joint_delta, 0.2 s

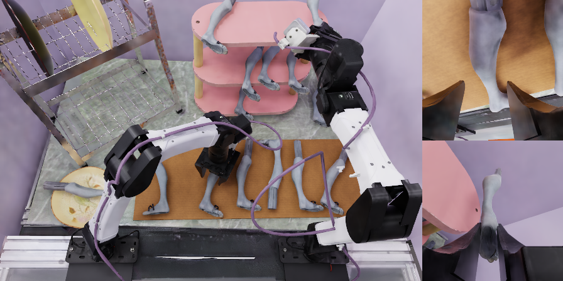R joints 6 81 75 10 -2 -63, 471 -278 422, 99 14 8, -1 -45 89, 21. L joints -54 121 96 -63 -1 -26, 218 -9 52, 4 -2 -100, -45 -89 0, 57. Camera -184 19 944, 52 -2 -86, 0 -100 3

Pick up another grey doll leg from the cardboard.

R506503449556510503479 L504522475541504508500
